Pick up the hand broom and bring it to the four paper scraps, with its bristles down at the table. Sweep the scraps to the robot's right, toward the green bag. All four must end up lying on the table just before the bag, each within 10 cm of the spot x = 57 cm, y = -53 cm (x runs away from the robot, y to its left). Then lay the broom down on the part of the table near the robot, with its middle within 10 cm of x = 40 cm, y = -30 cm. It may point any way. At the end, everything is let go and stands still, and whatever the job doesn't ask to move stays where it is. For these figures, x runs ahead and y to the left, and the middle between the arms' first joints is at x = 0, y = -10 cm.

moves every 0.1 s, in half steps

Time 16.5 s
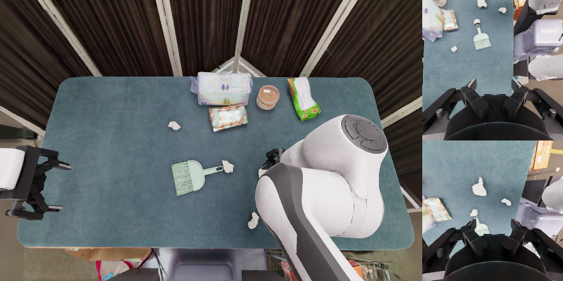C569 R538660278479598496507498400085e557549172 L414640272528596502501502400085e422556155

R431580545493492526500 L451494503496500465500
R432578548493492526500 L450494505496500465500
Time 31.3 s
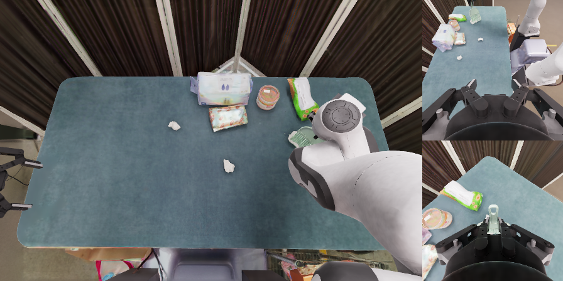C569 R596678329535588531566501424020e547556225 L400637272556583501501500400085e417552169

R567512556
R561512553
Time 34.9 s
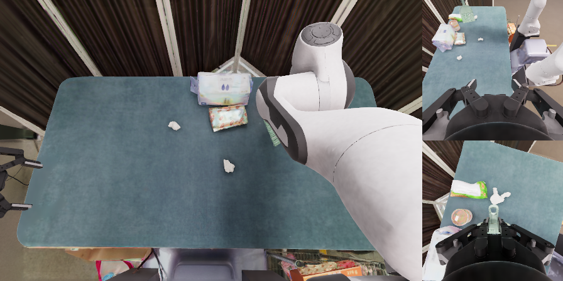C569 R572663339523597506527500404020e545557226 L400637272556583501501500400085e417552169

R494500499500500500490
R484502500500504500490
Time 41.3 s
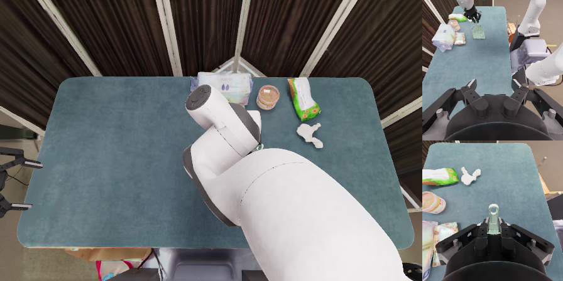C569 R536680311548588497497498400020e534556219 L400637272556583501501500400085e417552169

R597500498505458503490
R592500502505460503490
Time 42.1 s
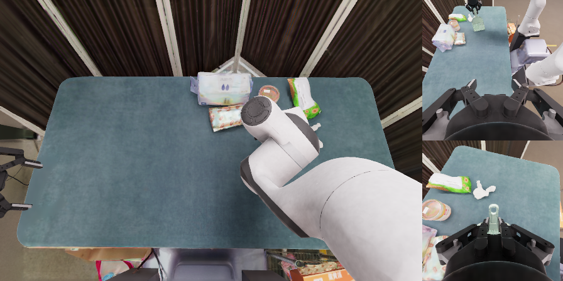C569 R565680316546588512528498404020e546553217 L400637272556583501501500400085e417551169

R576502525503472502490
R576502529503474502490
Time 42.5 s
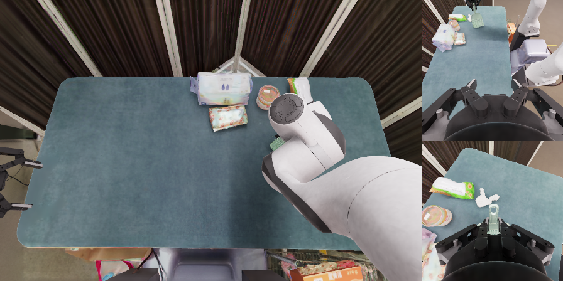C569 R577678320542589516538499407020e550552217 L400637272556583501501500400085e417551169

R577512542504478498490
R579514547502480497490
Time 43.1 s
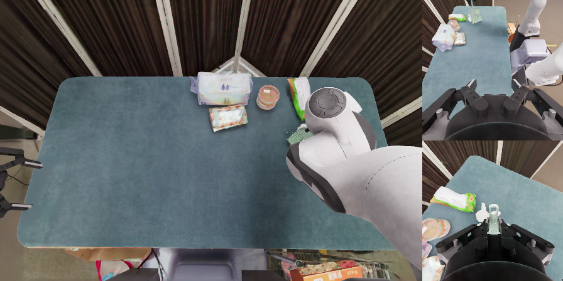C569 R594677327540589521547500412020e551555223 L400637272556583501501500400085e417551169

R542512546504492498490e504522544
R524504538503494499490
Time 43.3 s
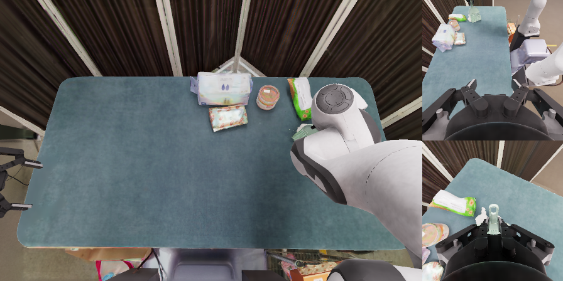C569 R599678330540589521548499412020e552556226 L400637272556583501501500400085e417551169

R490486517501496505490
R462472501499498509490
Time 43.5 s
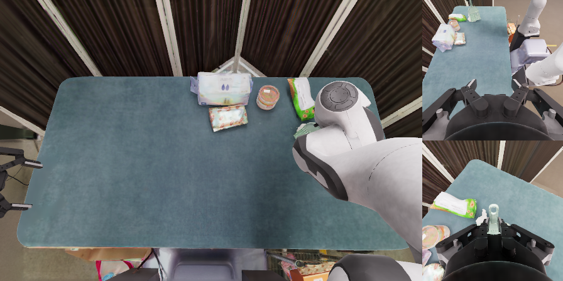C569 R600677331539589521548500412020e552556226 L400637272556583501501500400085e417551169

R438464483496502514490
R420458466493508519490
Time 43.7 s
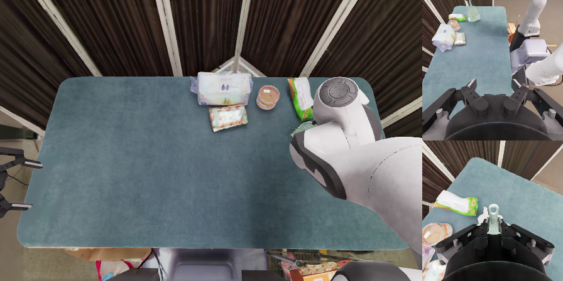C569 R597675331537591520547500412020e553556225 L400637272556583501501500400085e417551169

R411456454490510524490
R406458446490512529490
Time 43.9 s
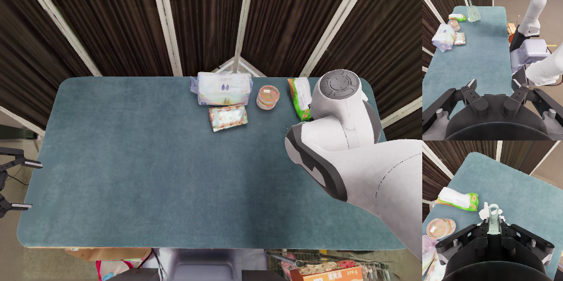C569 R591672329533593516544500410020e553554221 L400637272556583501501500400085e417551169

R407466442489514531490
R413476443490514529490
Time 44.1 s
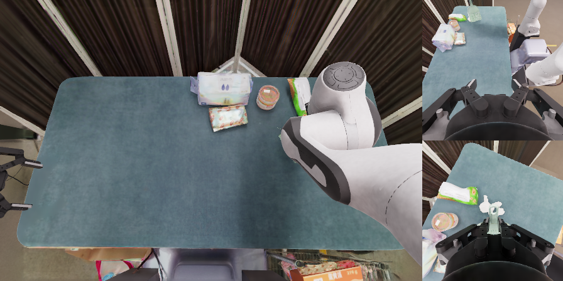C569 R585669326526596512540500408020e554552217 L400637272556583501501500400085e417551169

R429486451491510523490
R440490457493508519490
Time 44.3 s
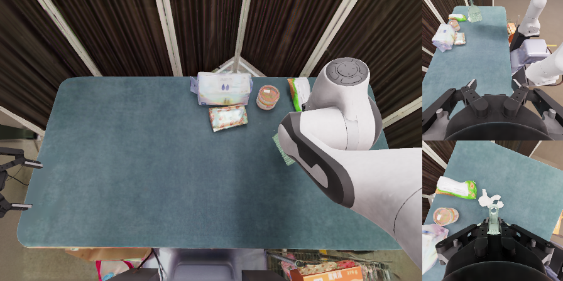C569 R580668323521597509537500407020e555551214 L400637272556583501501500400085e417551169

R448494462495506516490
R453496465496506514490
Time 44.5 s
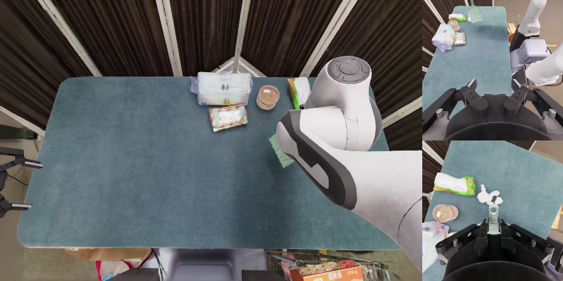C569 R578667322518598507535500406020e555551213 L400637272556583501501500400085e417551169

R459496468497504512490
R464496471497504510490
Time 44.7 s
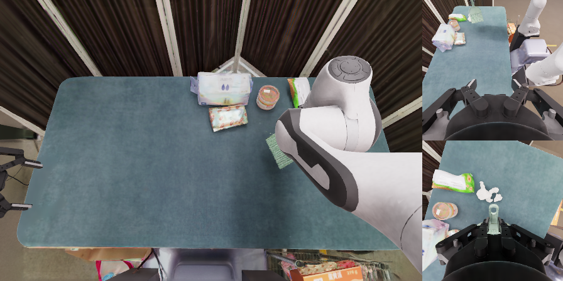C569 R575667320515599505533500406020e555551212 L400637272556583501501500400085e417551169

R469496474498504508490
R471498475498504508490
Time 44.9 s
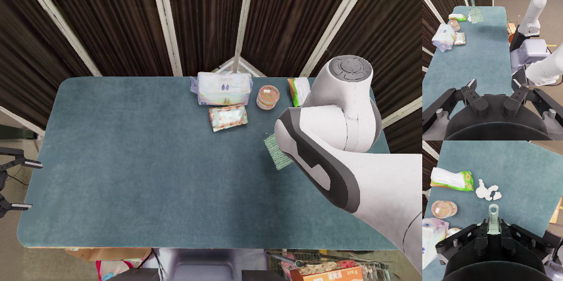C569 R574666319514599504533500405020e556550211 L400637272556583501501500400085e417551169

R469498477499504509490
R469498477499504509490
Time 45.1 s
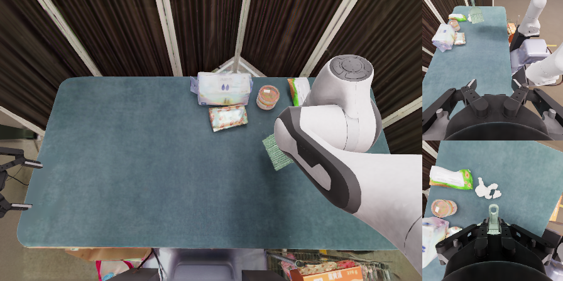C569 R573666318512599504532500405020e556550211 L400637272556583501501500400085e417551169

R472498476499502506490
R477498479
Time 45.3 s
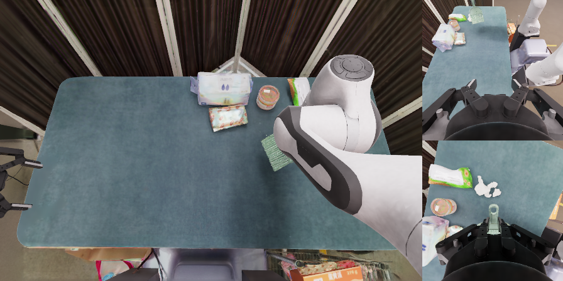C569 R572666318511599503531499405020e556550210 L400637272556583501501500400085e417551169

R483500482
R483500485
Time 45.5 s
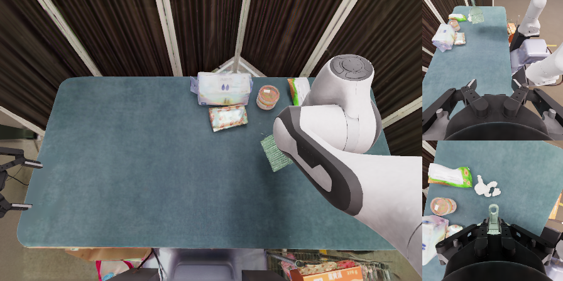C569 R572666318511599503531499405020e556550210 L400637272556583501501500400085e417551169

R485502486
R485502486
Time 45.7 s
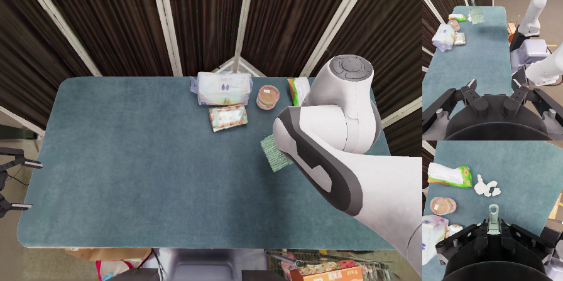C569 R571666317511599503532499405020e556550210 L400637272556583501501500400085e417551169

R487500487
R493500491
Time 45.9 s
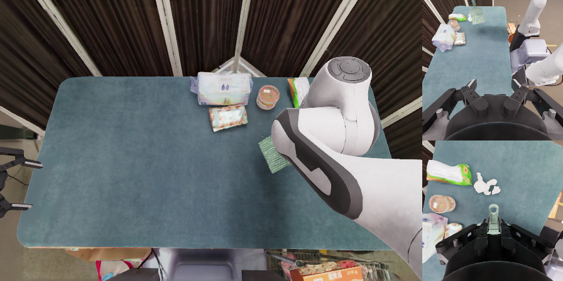C569 R570666316510599503532499405020e556550209 L400637272556583501501500400085e417551169

R499498495
hold
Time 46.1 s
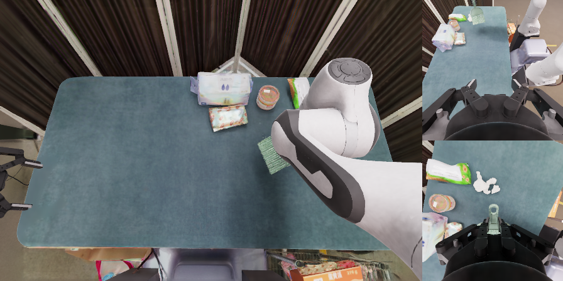C569 R569666315509600503532500405020e557550208 L400637272556583501501500400085e417551169

R505500503
R504502505
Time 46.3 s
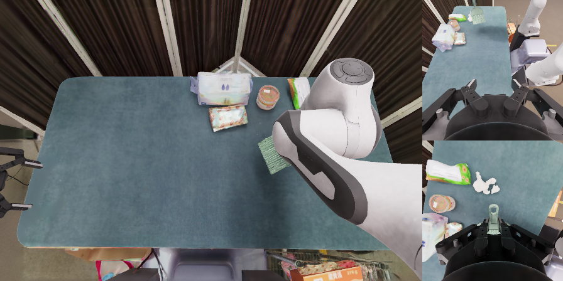C569 R569666315509600503531500405020e557550207 L400637272556583501501500400085e417551169

R503502507
R501502505
R501502505
R501502505
R504502505
R504502505
R503510499501504505490
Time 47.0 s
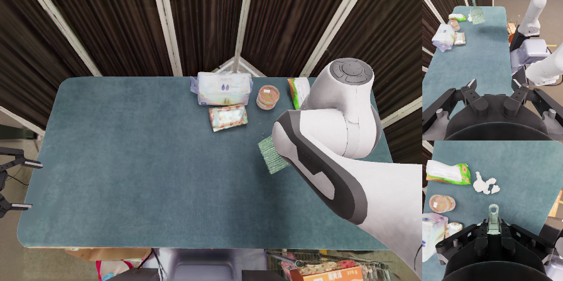C569 R569666315509600503531500405020e557550207 L400637272556583501501500400085e417551169

R501518494501508510490
R497536482499514521490
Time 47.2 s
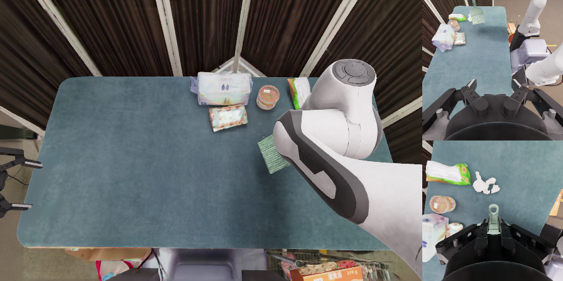C569 R569666315507600503528501404020e557550207 L400637272556583501501500400085e417551169

R491552472499518529490
R490564466497518536490
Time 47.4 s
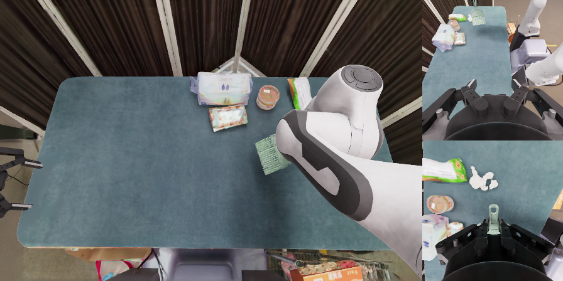C569 R568668313501600503524502403020e557550207 L400637272556583501501500400085e417551169

R492570463496518537490
R492572463497518536490
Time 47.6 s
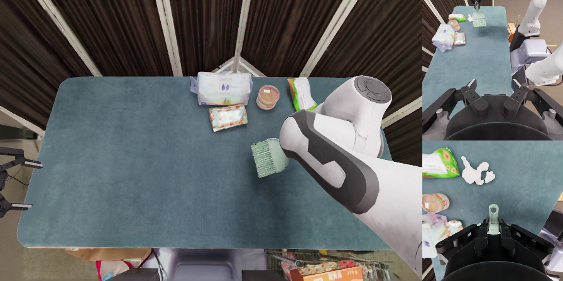C569 R567673310491600502518504402020e558550208 L400637272556583501501500400085e417551169

R491574464497518536490
R489576463498518534490
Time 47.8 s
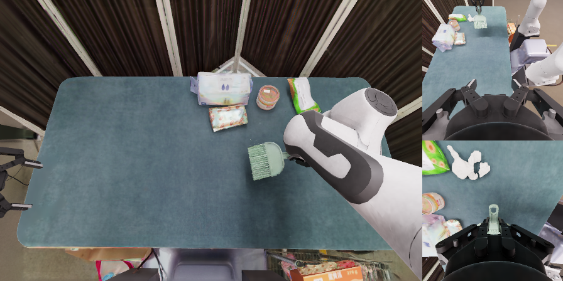C569 R565678306479598502510505401020e557550210 L400637272556583501501500400085e417551169

R488578462498518534490
R484578460498520534490
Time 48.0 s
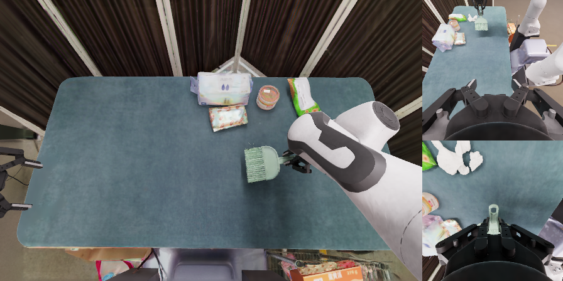C569 R564682304472596503506505400020e557551211 L400637272556583501501500400085e417551169

R482580461498520534490
R478580459498520534490
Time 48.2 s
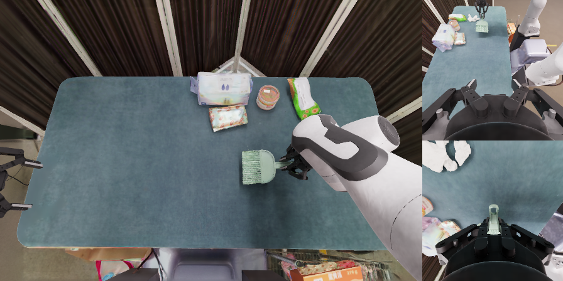C569 R561688300461592506497505400020e556552215 L400637272556583501501500400085e417551169

R474580458496518535490
R467580457494516536490
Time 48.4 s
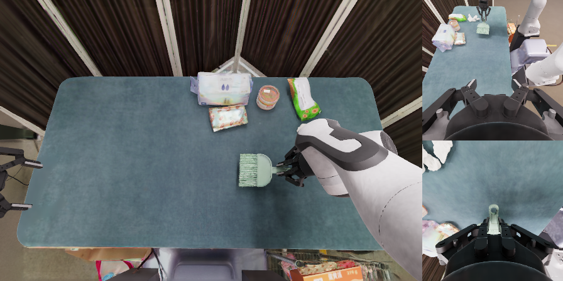C569 R560694297454589507490503401020e555553218 L400637272556583501501500400085e417551169

R462578458496516537490
R468574472499512532490
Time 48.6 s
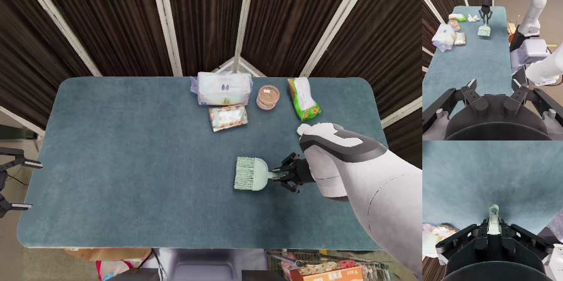C569 R557699293447584509485501401020e554554222 L400637272556583501501500400085e417551169

R476570481501508526490
R485562493502502520490
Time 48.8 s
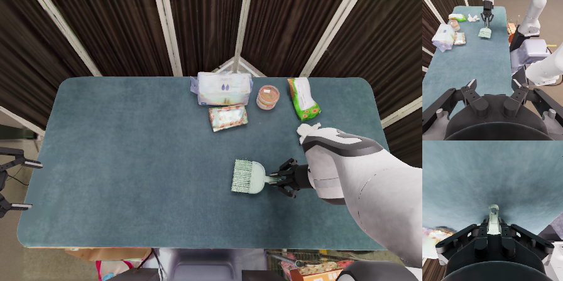C569 R556704291443582510482500402020e554557227 L400637272556583501501500400085e417551169

R490554501502498515490
R494542510503498511490
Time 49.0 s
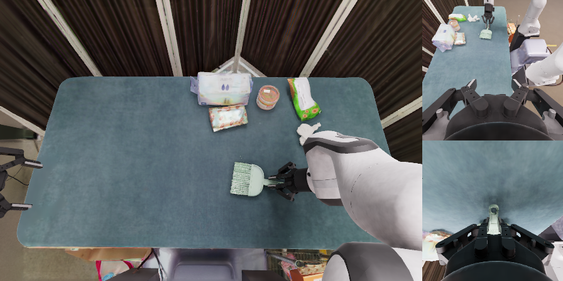C569 R555707289441580510482499402020e553558230 L400637272556583501501500400085e417551169

R494534517504498509490
R493526519505498508490
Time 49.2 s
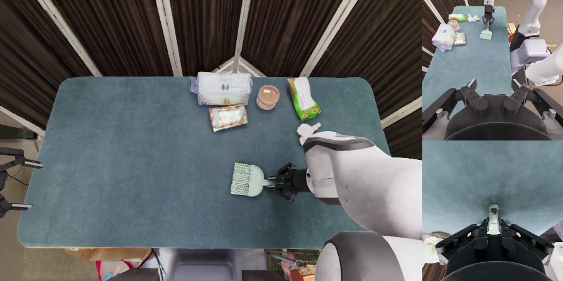C569 R556709290441580510482499402020e553560232 L400637272556583501501500400085e417551169

R492520516505496508490
R493514515505496508490
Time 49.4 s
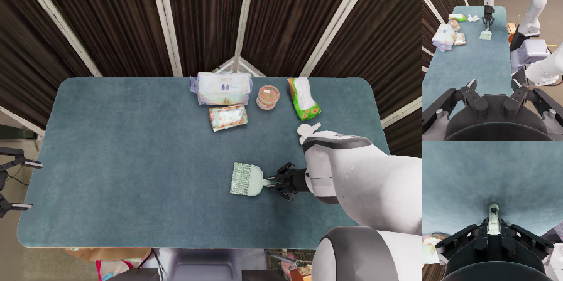C569 R555710290441580510482499402020e553560233 L400637272556583501501500400085e417551169

R495512513505498508490
R493512512503498507527
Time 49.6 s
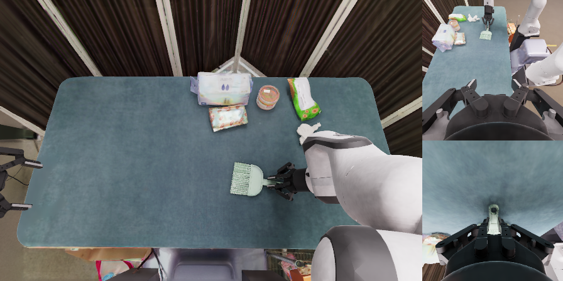C569 R555710290441580510482499402020e553560233 L400637272556583501501500400085e417551169

R493514512503498507527
R493514512503498507527
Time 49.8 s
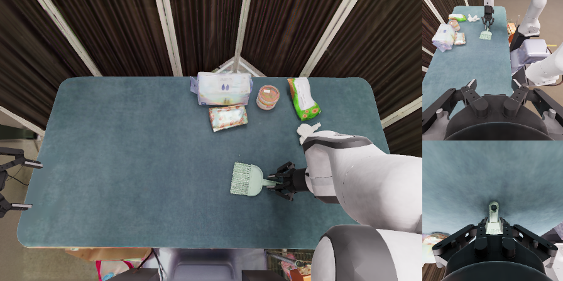C569 R555710290440580510482499402035e553561234 L400637272556583501501500400085e417551169

R497514510503498507518
R498512508502498504506
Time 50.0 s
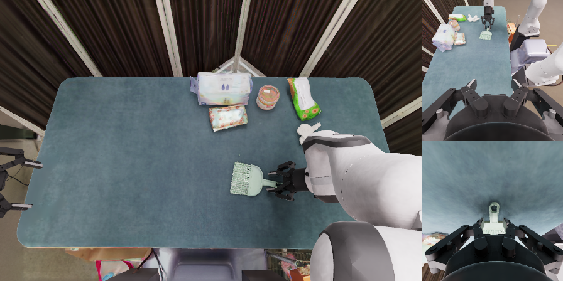C569 R555710290440579510482499402047e553561234 L400637272556583501501500400085e417551169

R498510508
R500498507
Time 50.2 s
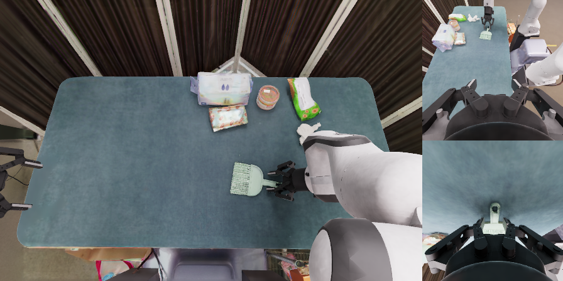C569 R555711291439579510483499402047e553562235 L400637272556583501501500400085e417551169

R502488504
R508462502500500496538
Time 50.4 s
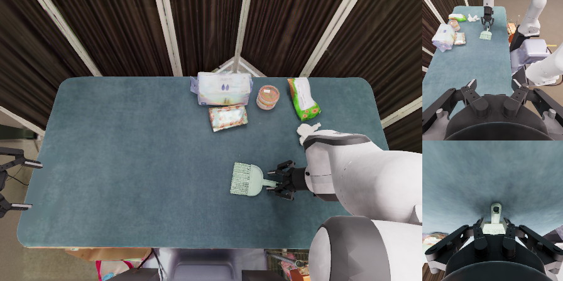C569 R555711292439578511483500402048e553562236 L400637272556583501501500400085e417551169

R513440498499500490538
R516416493496500476536
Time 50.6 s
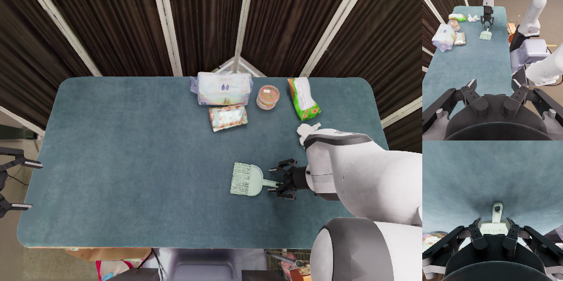C569 R556709292440580510483499401067e553561234 L400637272556583501501500400085e417551169

R518396490494500464524
R510382487496502453512
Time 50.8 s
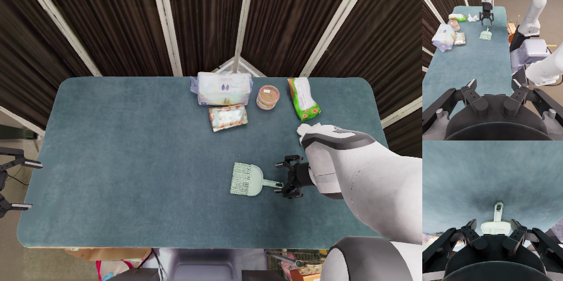C569 R560704293448585506484498401084e554557228 L400637272556583501501500400085e417551169

R499378483497502451500
R495380478498502450500
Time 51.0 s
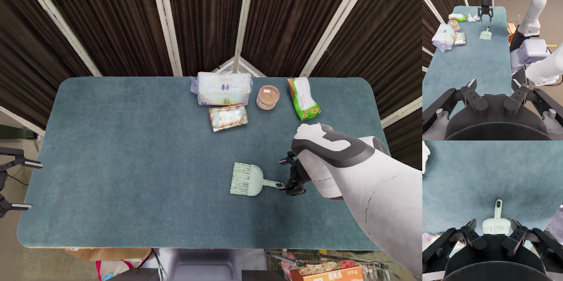C569 R561697294461592503485497401085e555553219 L400637272556583501501500400085e417551169

R497386475499502451500
R500396477501504452500
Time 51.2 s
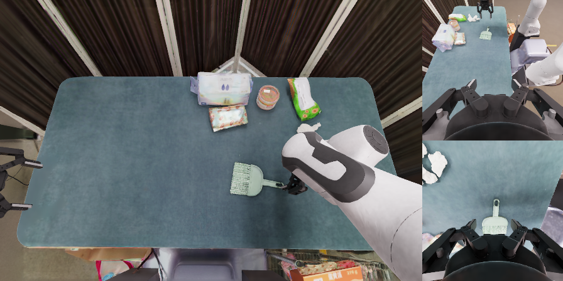C569 R562691293471596500485496401085e557550211 L400637272556583501501500400085e417551169

R500402481503504455500
R499420486506502464500
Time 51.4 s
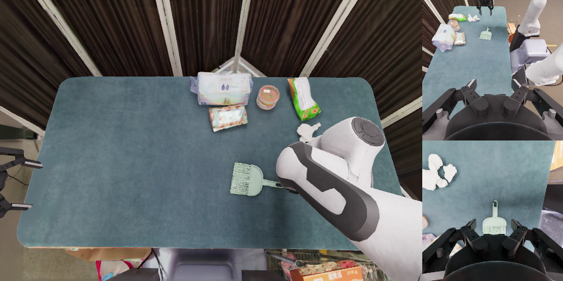C569 R562683292485599499484497401085e560549202 L400637272556583501501500400085e417551169

R499438486505502473500
R500460484505502484500
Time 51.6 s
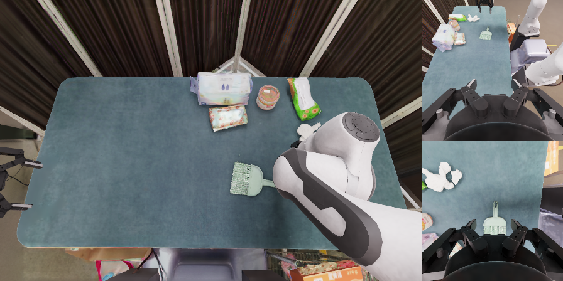C569 R562679292492600500484498401085e560548198 L400637272556583501501500400085e417551169

R501474482503502490500
R500482484503502495500
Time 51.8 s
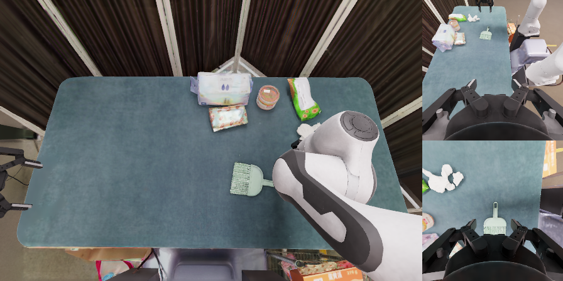C569 R562679292493600499484498401085e560548197 L400637272556583501501500400085e417551169

R500484484
R499484486
